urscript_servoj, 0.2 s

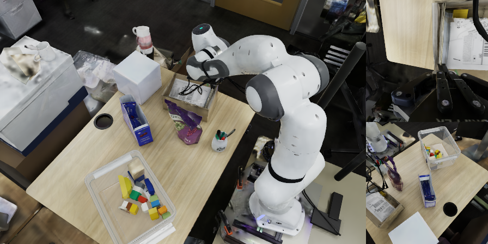R joints -28 11 -10 -121 -12 127 59, 411 -367 145, -17 -10 -98, 98 3 -18, 4. Camera 144 478 1163, 25 -49 -83, -89 -45 0
servoj([-0.4958, 0.1839, -0.1660, -2.1067, -0.2023, 2.2122, 1.0214])
rq_move(244)

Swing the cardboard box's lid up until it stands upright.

servoj([-0.4990, 0.1945, -0.1646, -2.0994, -0.1956, 2.2141, 1.0187])
rq_move(246)
